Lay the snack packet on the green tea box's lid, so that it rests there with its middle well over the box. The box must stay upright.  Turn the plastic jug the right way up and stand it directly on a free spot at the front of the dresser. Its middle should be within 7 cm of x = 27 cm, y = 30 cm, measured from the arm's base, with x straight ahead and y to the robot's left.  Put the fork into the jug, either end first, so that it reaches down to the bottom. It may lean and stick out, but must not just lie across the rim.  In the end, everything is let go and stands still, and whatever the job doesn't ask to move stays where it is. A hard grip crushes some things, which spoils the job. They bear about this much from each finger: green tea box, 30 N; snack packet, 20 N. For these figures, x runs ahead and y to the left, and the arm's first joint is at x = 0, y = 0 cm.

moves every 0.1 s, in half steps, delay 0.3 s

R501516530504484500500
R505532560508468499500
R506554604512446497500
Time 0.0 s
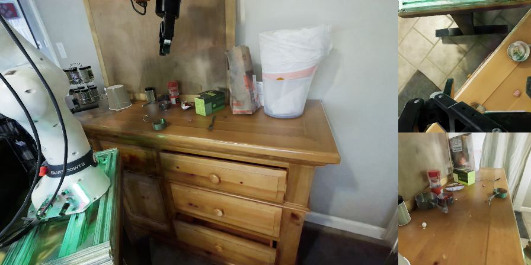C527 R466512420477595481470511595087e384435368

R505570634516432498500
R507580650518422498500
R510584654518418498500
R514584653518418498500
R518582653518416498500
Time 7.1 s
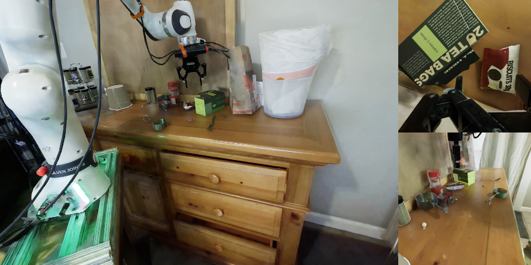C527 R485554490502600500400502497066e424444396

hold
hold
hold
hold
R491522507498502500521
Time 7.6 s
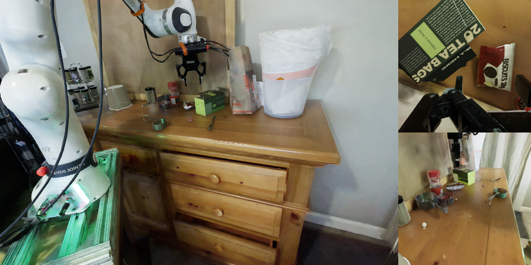C527 R485553490500600500400500496066e424444396

R482542514494502501521
R469574528490504499519
R462600537486506498509
R466614538485506496500
R476618539489506495500
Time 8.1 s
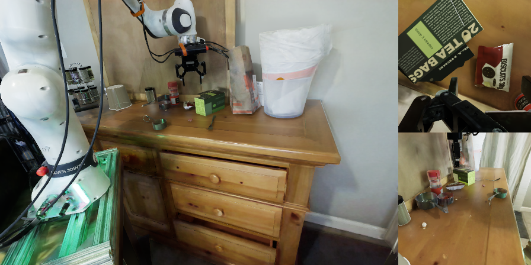C527 R482556491498600499400498495087e425445397

R497608530493506493500
R513600523497504492500
R520582516499504492500
R519568512499504492500
R518548512501504490500
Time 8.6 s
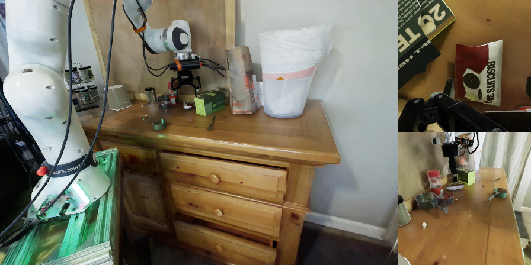C527 R475574494496600491400496497087e431451404

R516536514501502490500
R514524515501502490500
R512518513501502490500
R512516513499502490500
R512514513499502490500
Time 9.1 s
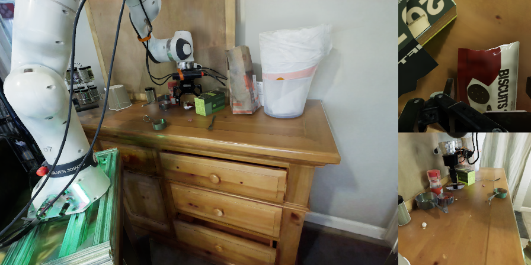C527 R476582494496600491400496497087e434454407

R513514511499502490500
R513516511499502490500
R509516511501502492480
R506514513502502496480
R504512514502500498482
R502510514502500498493
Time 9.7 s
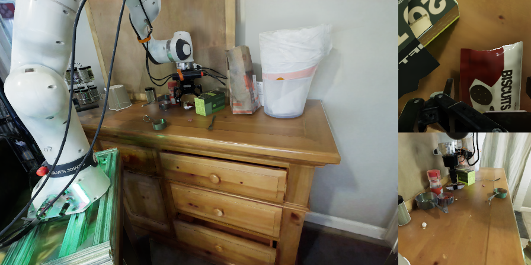C527 R477582494499600490400499498085e434455407

R502510514
R502510514
R502510514
R502510514
R502510514
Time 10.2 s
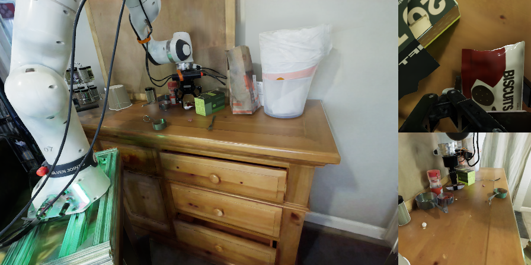C527 R477582494500600490400499499067e433455408

R502510514
R502510514
R502510514
R503504508504500500506
R502500500504500500506
R502502502508500499505
R502504502510500499500
R502506500510498501500
R500506496510498501500
R499504490506498501500
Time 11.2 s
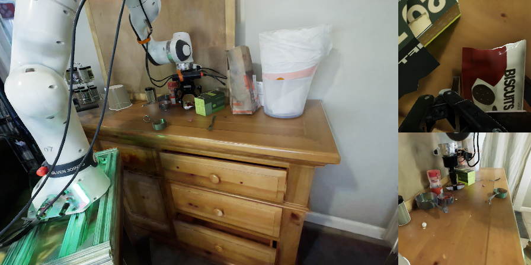C527 R477583495500600492400500499074e434455408

R496502486
R494502487
R494500487
R494500487502498504493
R494500487502498502493
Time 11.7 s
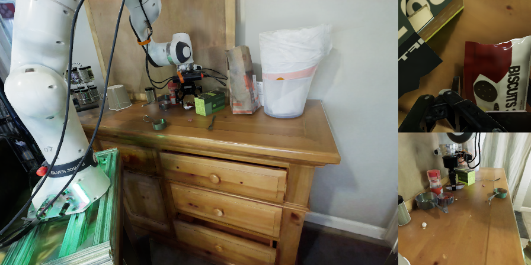C527 R478583496501600496400501499074e434455407

R495496489502498502494
R493496491
R493496491
R493496495
R494496499
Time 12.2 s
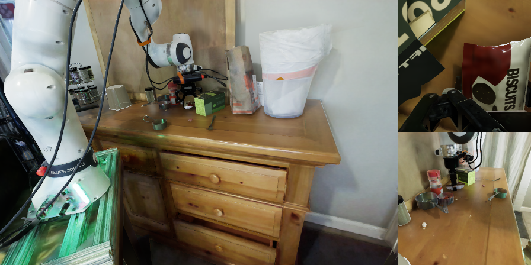C527 R478584495501600497400501498067e434454407

R496496500
R498496502
R502496504
R502496504
R502498504
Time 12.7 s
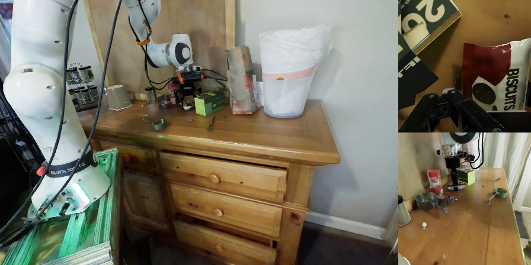C527 R477584494500600497400500498067e434454406

R502498504
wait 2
R500486502
R500472502
R498440500
R495416495
R495388489
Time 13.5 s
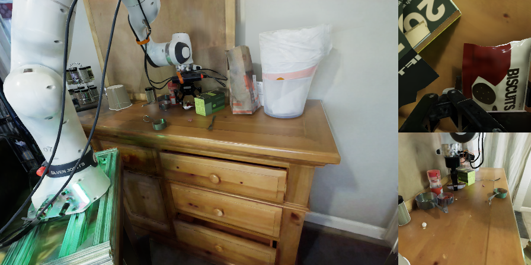C527 R477583494500600497400500498067e432452405

R496370484
R513374476
R531386470
R543420469
R545450471
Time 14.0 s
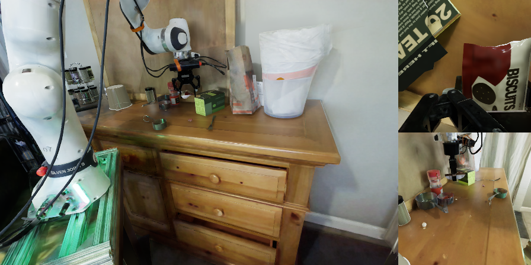C527 R477564494501600499400501498067e427447400

R532480480495500505500
R517496490495500505500
R506500499496500504500
R502502504
R502502504
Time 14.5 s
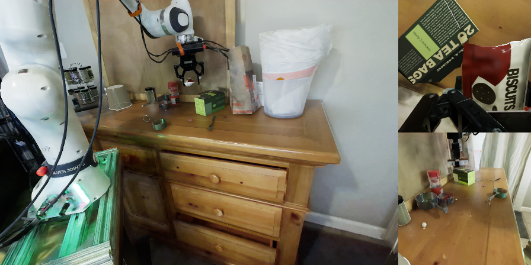C527 R483553489501600498400501498067e423444395

R504502504
R504502504
R505502505
R503504506
R502504504
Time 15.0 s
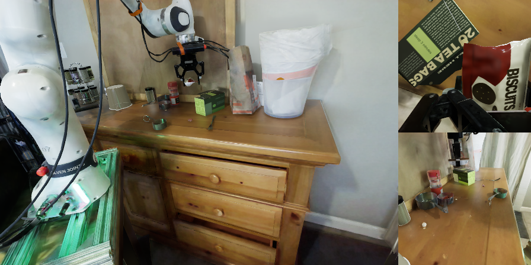C527 R483552489501600497400501498067e423444395

R500502502
hold
hold
hold
hold
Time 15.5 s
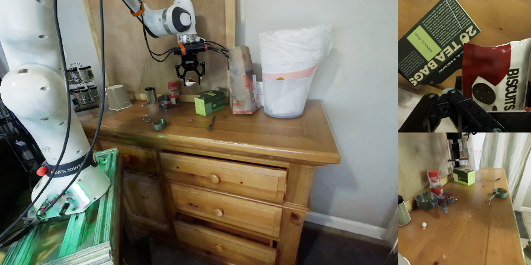C527 R484553490499600497400499498067e425445396

R523502487
R548504476
R580512461
R605518450
R601534454
R588544464
R560550481
R540552495
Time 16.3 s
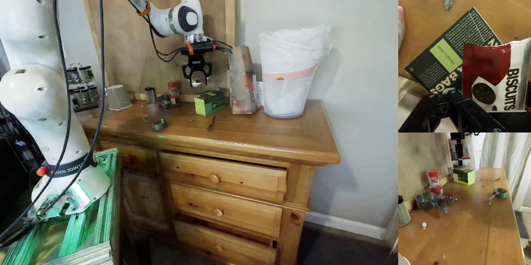C527 R496554483499600497400499498067e428446395

R525540505
R517528506499498494500
R517516504499498492500
R519508504499498490500
R518504502499498490500
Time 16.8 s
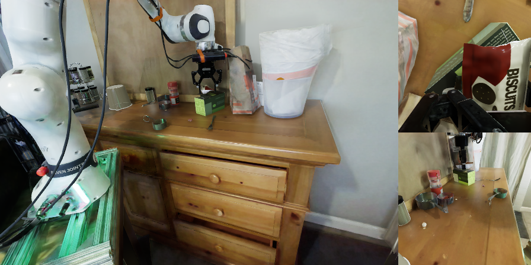C527 R501562480496600497400496499067e433449396

R516504502499500492500
R514504502499500492517
R514504502499500492517
R512504503499500492515
R508506501499502494505
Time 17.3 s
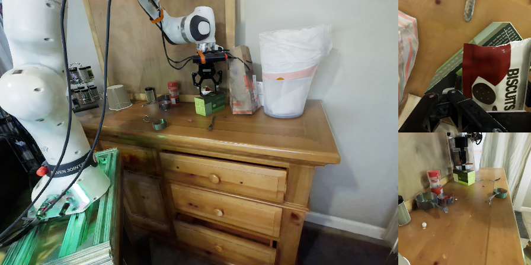C527 R502563480497600497400497498069e434449397

R504506500
hold
hold
hold
hold
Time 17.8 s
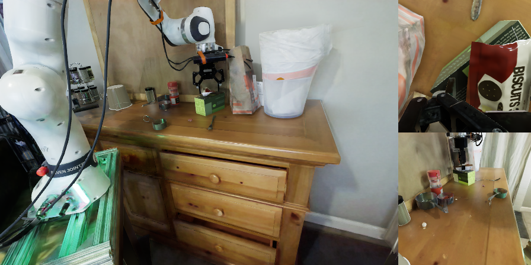C527 R504563480500600496400500498084e434450397

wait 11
R498496498
R498496498
hold
hold
hold
hold
hold
hold
hold
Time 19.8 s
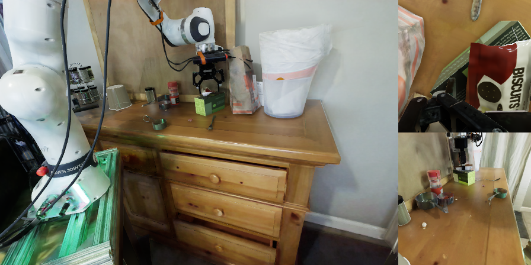C527 R504563480500600496400500498084e434449397

hold
R500480502
R500460504
R490430499500504504500
R475408495497506508500
R438400489496520519500
R408400485493530529500
R376418488490544539465
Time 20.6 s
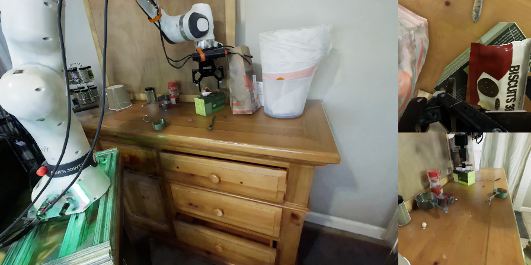C527 R503557479502600496400502499084e431447395

R360436494489554548465
R350458507486564554467
R347472518485570558478
R346480526485572562488
R346480530483574562500
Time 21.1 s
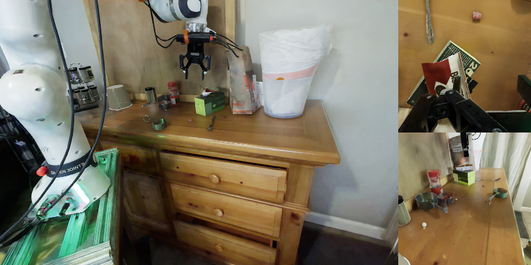C527 R482542475479597491406482528060e424443392

R346482530483574562500
R346482528483574562500
R342482524483574562500
R339480519483576562500
R337484515481576561500
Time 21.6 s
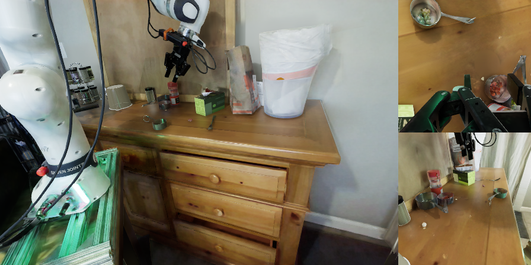C527 R454541479443582501441458569048e422442391

R336490513481576559500
R337498515480578557500
R335506517480580555500
R337510515480580553500
R337512515480578553500
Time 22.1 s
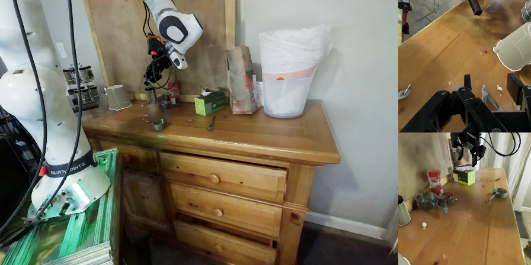C527 R422540484420555525498456590048e414439387

R343514516479576549500
R349516518479572547500
R368530525480560539500
R383540534485550530500
R413548544490534521500
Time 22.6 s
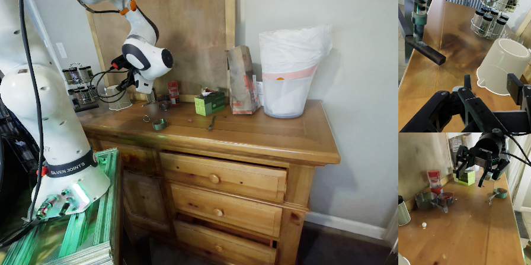C527 R390545488424530558554477581048e400436383

R432554554496524517500
R460546553499516512500
R478540551503512510500
R492524549505508507500
R497508547505506505500
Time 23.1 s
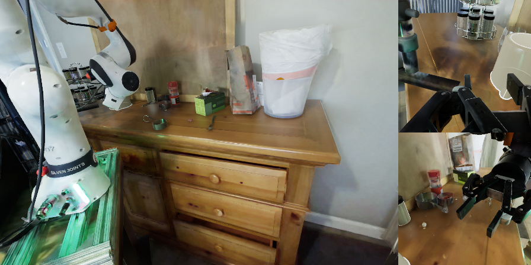C527 R371555489435528570572492569048e394436383

R499498544506504503500
R503490542506506501500
R505488540506506501500
R504488538506506501500
R499492530
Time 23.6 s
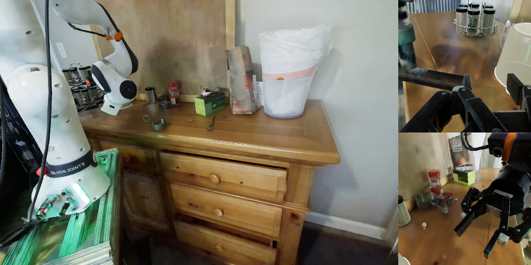C527 R370559491435527571573494569048e400437390

R496498521
R497502510
hold
hold
hold
